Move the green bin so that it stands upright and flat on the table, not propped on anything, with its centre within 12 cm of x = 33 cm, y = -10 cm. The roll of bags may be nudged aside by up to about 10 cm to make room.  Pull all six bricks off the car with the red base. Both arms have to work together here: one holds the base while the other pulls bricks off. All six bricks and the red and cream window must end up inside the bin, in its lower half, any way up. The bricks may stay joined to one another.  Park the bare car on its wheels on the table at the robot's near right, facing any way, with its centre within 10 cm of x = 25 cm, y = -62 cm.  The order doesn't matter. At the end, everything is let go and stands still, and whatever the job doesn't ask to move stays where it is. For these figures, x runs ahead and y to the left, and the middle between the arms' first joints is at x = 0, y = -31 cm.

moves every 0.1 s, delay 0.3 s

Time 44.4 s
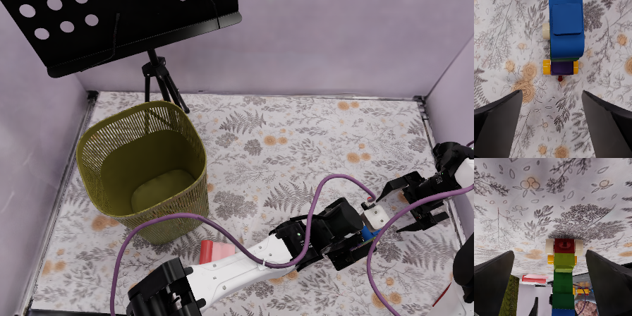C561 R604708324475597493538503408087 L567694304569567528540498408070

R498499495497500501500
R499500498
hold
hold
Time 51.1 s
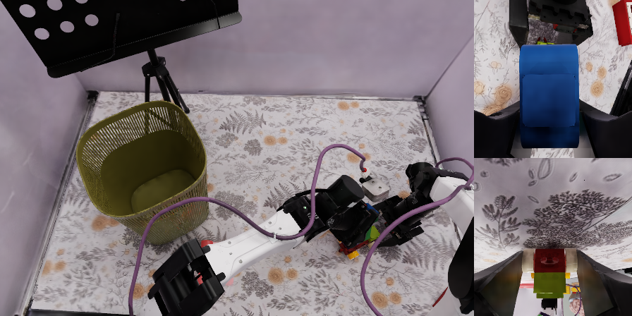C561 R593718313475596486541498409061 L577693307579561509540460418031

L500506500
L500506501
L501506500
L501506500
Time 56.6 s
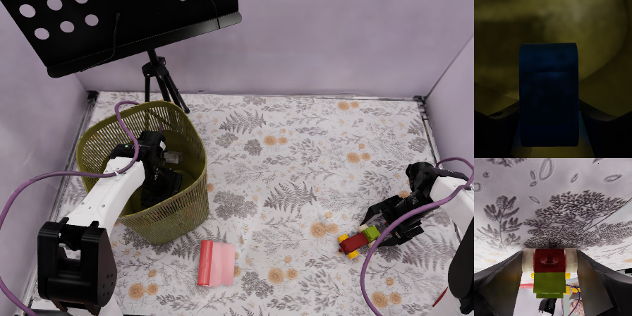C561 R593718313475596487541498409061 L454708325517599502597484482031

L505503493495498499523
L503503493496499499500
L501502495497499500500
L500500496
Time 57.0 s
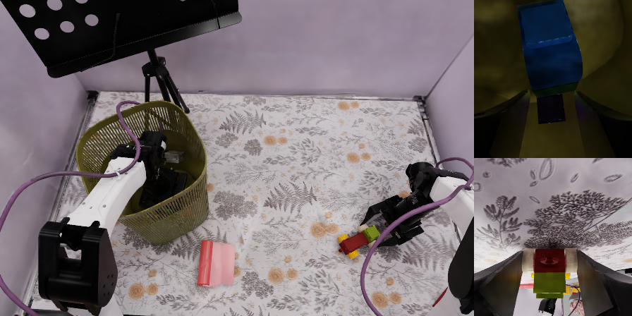C561 R593718313475596487541498409061 L456708325518598502597483484053

L499500496
L499500497
hold
hold
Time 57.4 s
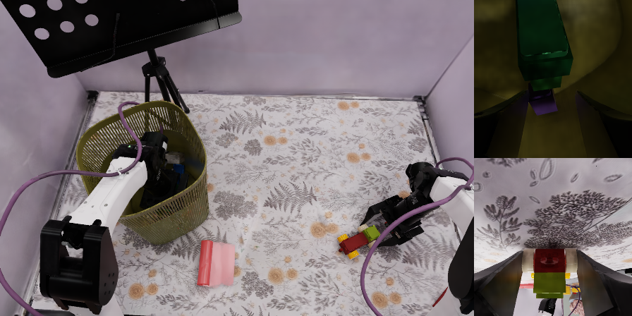C561 R593718313475596487541498409061 L456709324518598501597482485055

hold
hold
L497492501502501500500
L494483502504501501500
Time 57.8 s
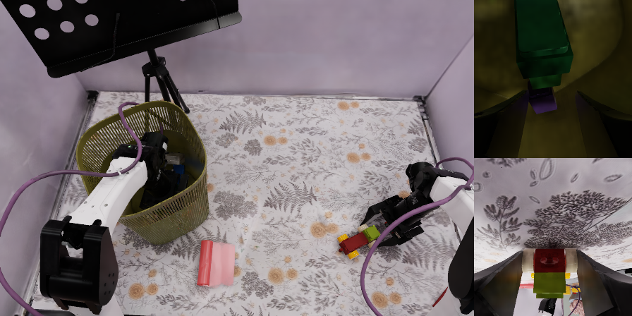C561 R593718313475596487541498409061 L456709323518598500597482485055

L491472504508501501500
L488460507513502501500
L487447512520502502500
L486438516524503503500
L488431521527501503500
L489428525527500503500
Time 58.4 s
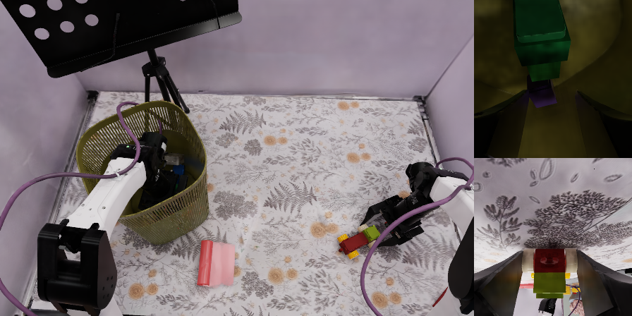C561 R593718313475596487541498409061 L456705322518598501597482485055

L494422528530498501500
L497418528531497499500
L501415525532496497500
L504413525533495495500
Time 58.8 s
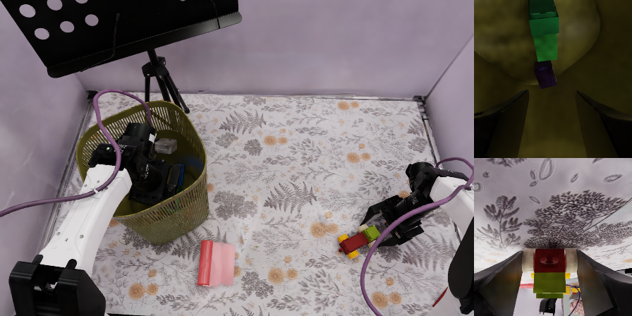C561 R593718313475596487541498409061 L455692324518597517597485481055

L509414522534495494500
L514415520534496492500
L522414518536499492500
L526412517538501491500
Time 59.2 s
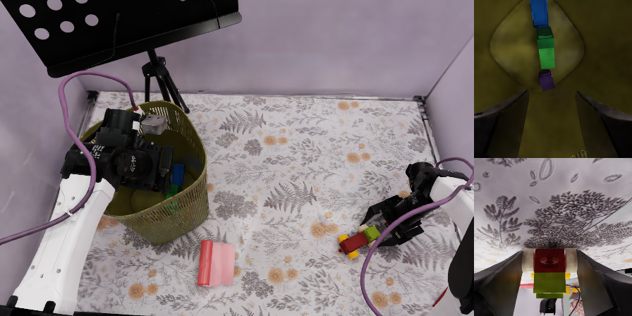C561 R593718313475596487541498409061 L455670331520588543597488480055

L531414514538504491500
L534416512538505491500
L540423508536508491500
L544431506534510492500
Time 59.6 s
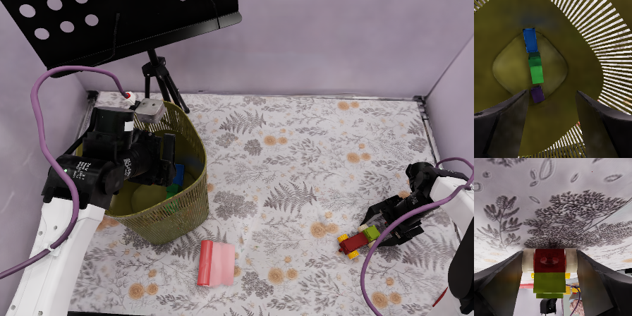C561 R593718313475596487541498409061 L461655332526577559596486476055

L550444502530513493500
L555456500527514495500
L558468498524515497500
L559475497523515498500
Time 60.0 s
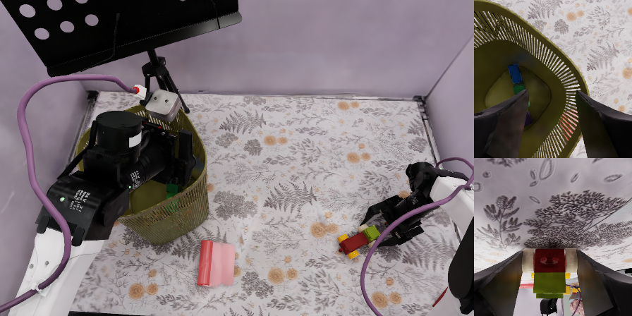C561 R593718313475596487541498409061 L477638331540555573590488459055

L557483496521515498500
L555488497519514498500
L554495497516512498500
L555502498513511499500
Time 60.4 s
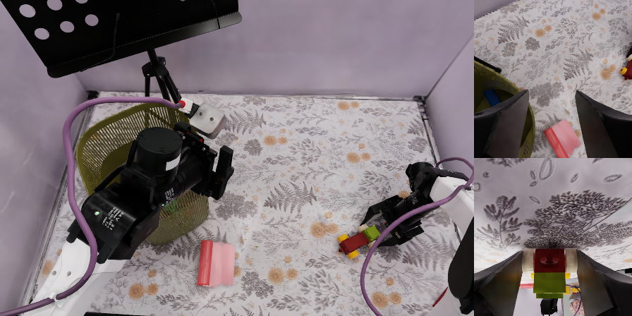C561 R593718313475596487541498409061 L497637326556547569580492441055

L558513498511510499500
L559520497509510499500
L562526495507509498500
L565527495507509497500
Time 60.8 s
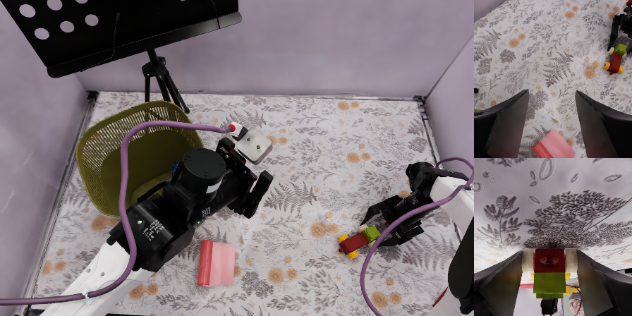C561 R593718313475596487541498409061 L514643320566545560569496427055

L567528495507508496500
L568530494506507495500
L568530495506506494500
L569530496506505493500
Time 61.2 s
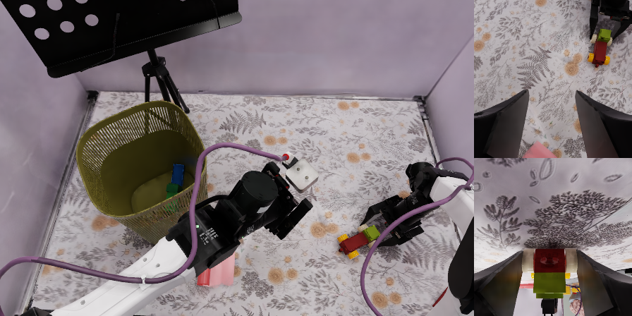C561 R593718313475596487541498409061 L533660313571551549558498418055

L569529498505504492495
L570526500505503491495
L568516505506501488494
L568503509507500485500
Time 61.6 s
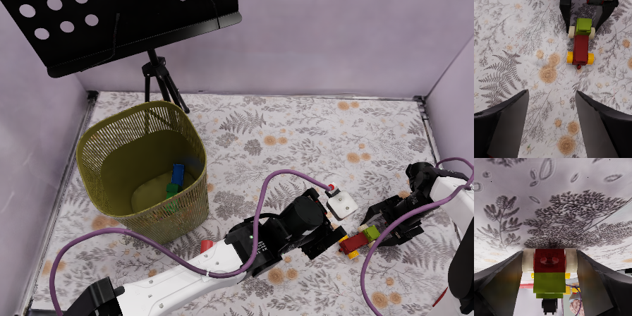C561 R593718313475596487541498409061 L552680306573557539548499412054

L563495515508499484500
L560492518508498485500
L552490522507497486500
L545489523507497487500
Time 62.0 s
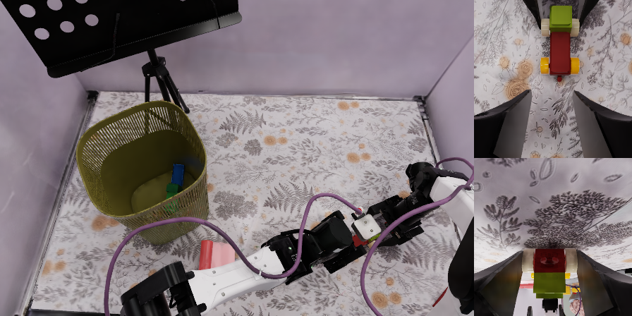C561 R593718313475596487541498409061 L567700302572561533543498410048

L537485522506497487500
L534482522506497487500
L530480520506497488500
L529479520506497488500
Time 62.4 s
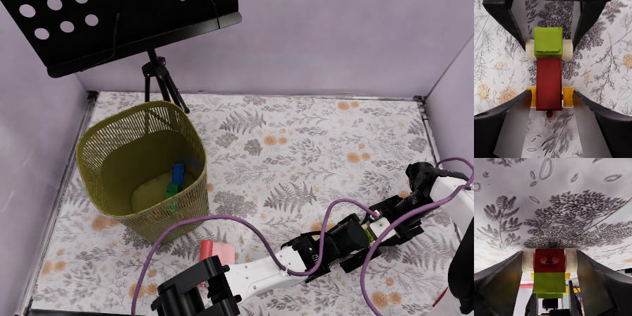C561 R593718313475596487541498409061 L579709304574559533542498409048

L526479519506497489500
L525479519506497489500
L521476517506497489500
L518474515506497490500
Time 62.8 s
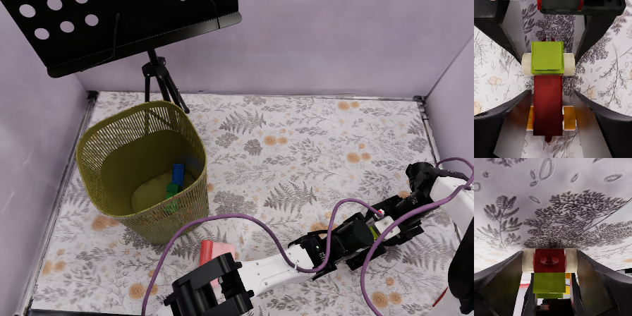C561 R593718313475596487541498409061 L584713307575558533542498409048

L515472514505497490500
L515472514505497490500
L515472514505497490500
L514472514505497490500
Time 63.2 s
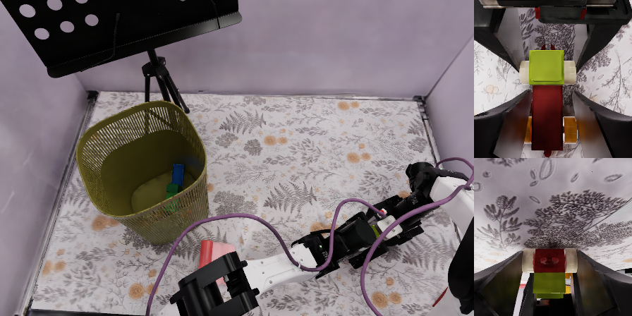C561 R593718313475596487541498409061 L586714307575557533542498409048

L513474513505497491500
L509479510504498493500
L505487507503498496500
L501495504
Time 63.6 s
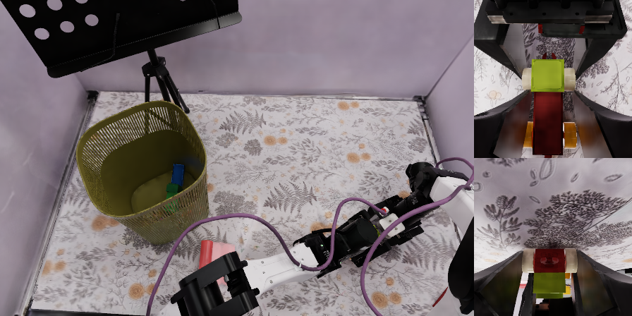C561 R593718313475596487541498409061 L588711309577554535543498410048

hold
hold
L499501499
L499502499
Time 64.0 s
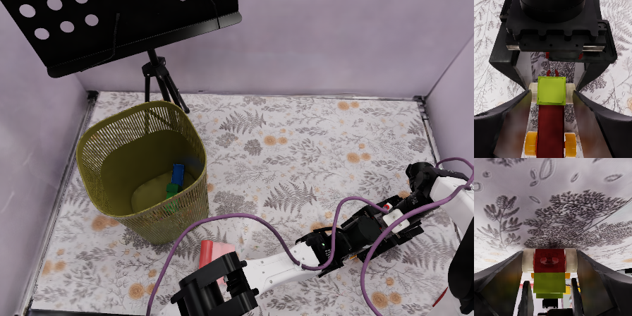C561 R593718313475596487541498409061 L590707311579549538544499410048

L499501499
hold
L499501499
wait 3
L499502499499501500460
L499501499499501500460
L499501499499501500464
L500501498499501500470
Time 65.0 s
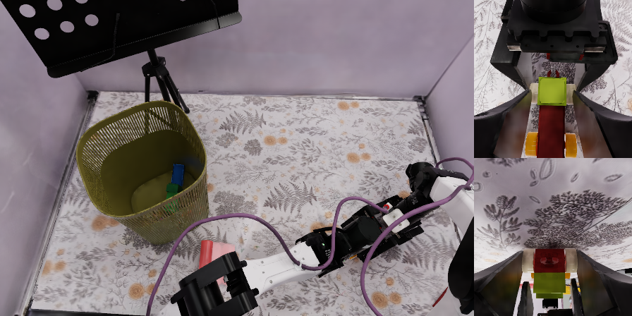C561 R593718313475596487541498409061 L590707311579548539545499411042

L500501498499501500470
L499502498499500500470
L499501498
L499502498
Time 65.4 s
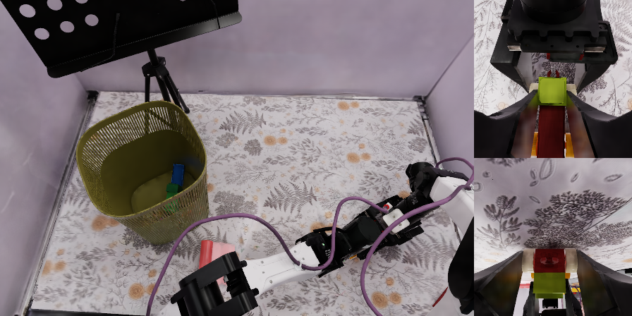C561 R593718313475596487541498409061 L590707311579548539545499411031

L499501499496500499490
L499500500493500497490
L498499501488501495490
L498497501484501493490
L498496501480501491490
L497495501479500491490
L497494502478500491490
L497494502479500491490
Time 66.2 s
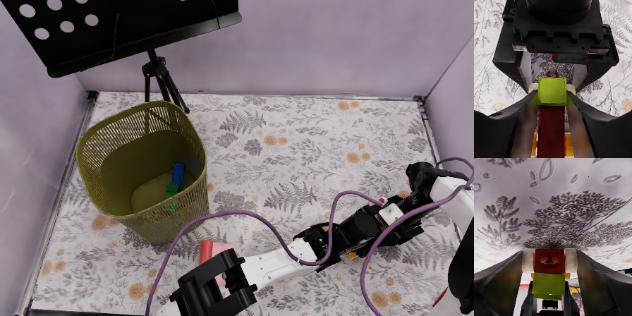C561 R593718313475596487541498409061 L590706311581548534544488411031

L495487500481500492490
L493481499484500493490
R502501500 L491472496492500496490
R502501500 L488463492499500499490
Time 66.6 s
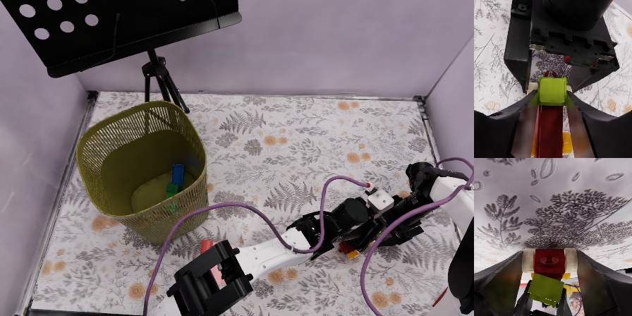C561 R593718313474596487541499409061 L589705312585546524542467416031

R502501500 L487460490
L489458492505501500490
L493467495505501499490
L495481496504500501490
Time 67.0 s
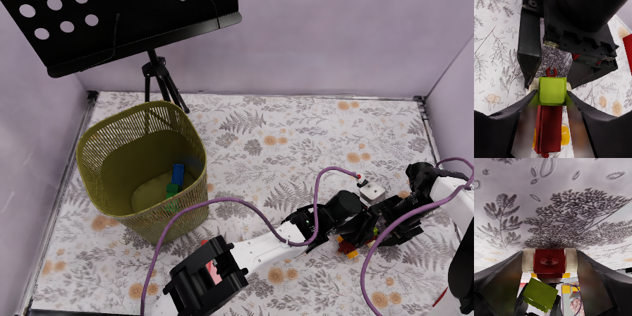C561 R592718313474596487541499409061 L587704313586547521543458420031

L495491497503500502490
L496494497503500502490
L497492497503501501490
L498491497504501501490
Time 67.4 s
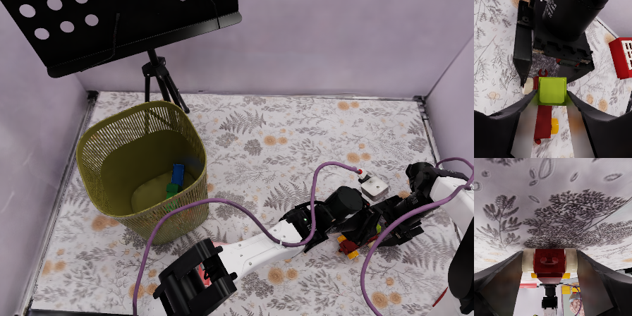C561 R593718313475596487541498409061 L585695312587545522542458420031

L498491497503501500490
L498490498503501500490
L499491499
L500495501
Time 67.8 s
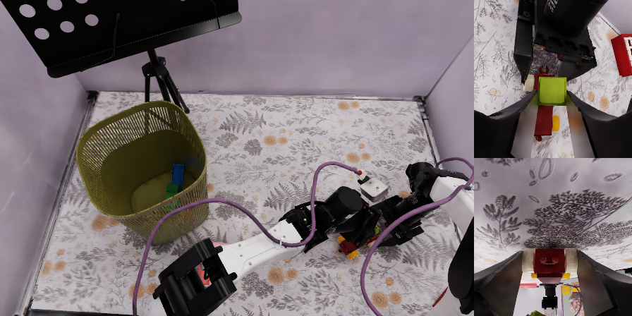C561 R593718313475596487541498409061 L585696311586547521542459419031

hold
L500503501
L501503501
L501503500
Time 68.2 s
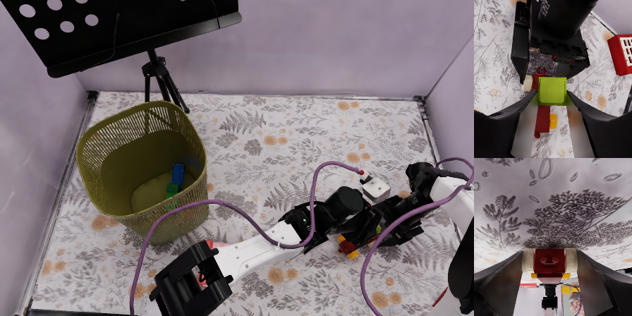C561 R593718313475596487541498409061 L584693311586545522541461418031

L500503500
L501502500
L501503500
L501502500
L501502501
L501502500
L496491501501499499490
L492480502
L478461505503497499490
L464442508505495498490
R500499501500500500527 L446426513508493498490
R500499501500500500527 L435420518509491498490
R500499501500500500525 L427429522510489500490
L423443522509489503490
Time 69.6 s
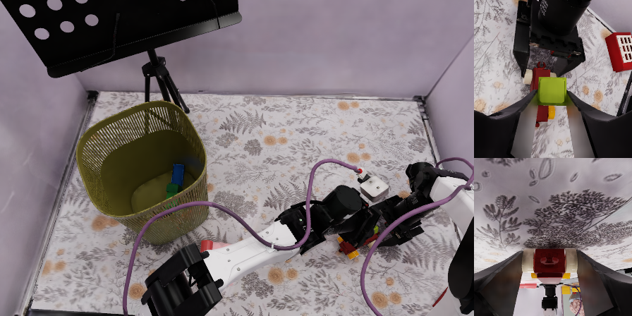C561 R593718313475596487541498409061 L581689310585547522543461418031

R502491502 L423458519507488506490
R505482503 L423464517506488507490
R509470503501500499500 L422466517506487506490
R512460502502499499500 L422466517507487505490
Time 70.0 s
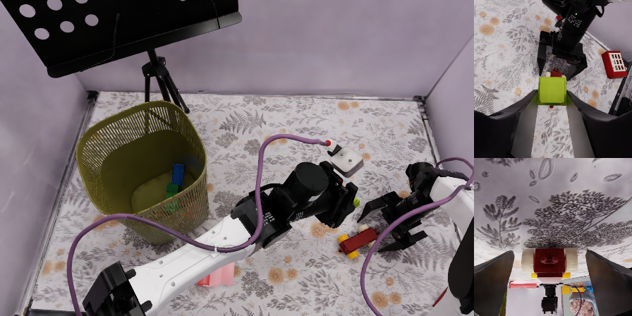C561 R593718313475596487541498409086 L559659316585538537550468419031

R517456491509497497500 L424467516507486505490
R521454481515495495500 L427469516507486505490
R527460468521492491500 L430473515506486505490
R532470460524490488500 L430475516505485505490
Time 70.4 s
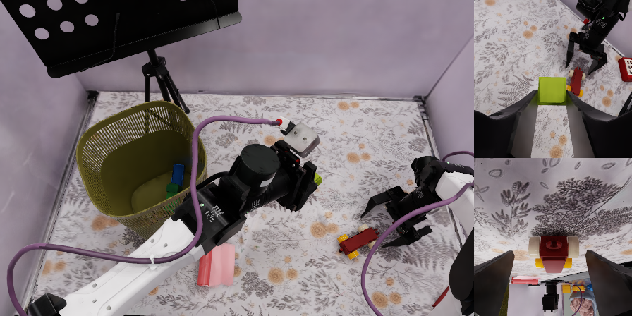C561 R595711315475596489541500409086 L536643322578536551561476424031

R538484458525488484500 L430476516505484505490
R542493461526487480500 L429474516505484505490
R547498464525488475500 L429475515503483505490
R550499465525488471500 L427476515502482505490
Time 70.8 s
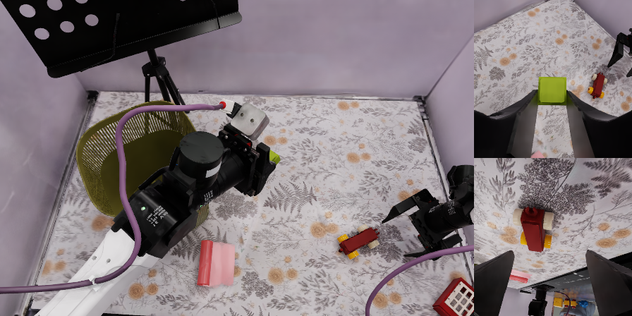C561 R601699307481598506544514411086 L517633326570533563571482432031

R553499466522490467500 L428489513498482507490
R555499465519492463500 L430502511494483509490
R554498467514494462500 L436521509487485510490
R553497468510497462500 L440534508482486511490
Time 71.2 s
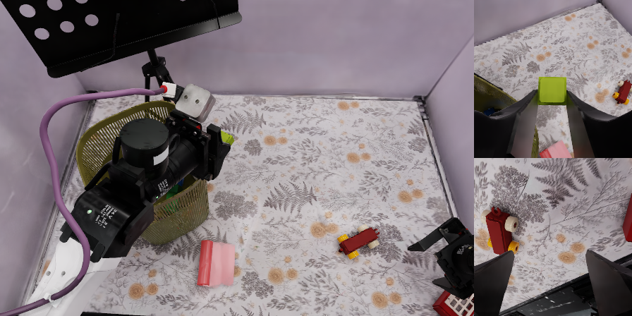C561 R614696289503595532554525420086 L492625333554533578584487447031

R548496474506498466500 L448550507476488511490
R543495478503498469500 L454563507471490511490
R534494487502497476500 L462574504467493510490
R527495493502497481500 L466577499466495509490
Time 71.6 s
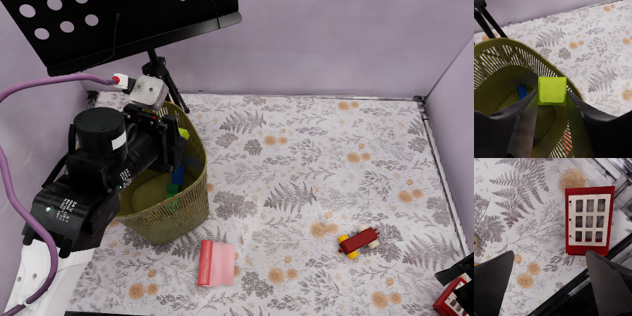C561 R627695275534583544560517422086 L471629336536544582593490465031

R518495501502496487500 L473576492467497508490
R513495505502496491500 L477574487468499508490
R510495508502496494500 L483576481469501507490
R508496507503497496500 L485582477467503507490
